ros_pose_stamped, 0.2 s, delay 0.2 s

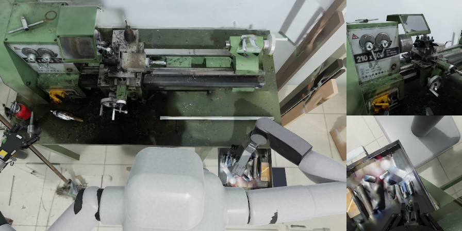R 206 -273 1, -18 16 -97, 51 86 5, 14. L 258 540 249, 85 -45 -25, -47 -88 0, 70. Camera 16 -3 1133, 32 1 -95, 2 -100 -1
right_pose: {position: {x: 0.2060, y: -0.2726, z: 0.0014}, orientation: {x: -0.261, y: -0.958, z: -0.053, w: 0.106}}
right_gripper: {position: 0.0143}
left_pose: {position: {x: 0.2577, y: 0.5400, z: 0.2486}, orientation: {x: 0.768, y: -0.191, z: 0.594, w: 0.148}}
left_gripper: {position: 0.0704}

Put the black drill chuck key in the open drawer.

right_pose: {position: {x: 0.1328, y: -0.2726, z: -0.1239}, orientation: {x: -0.338, y: -0.935, z: -0.035, w: 0.099}}
right_gripper: {position: 0.0000}
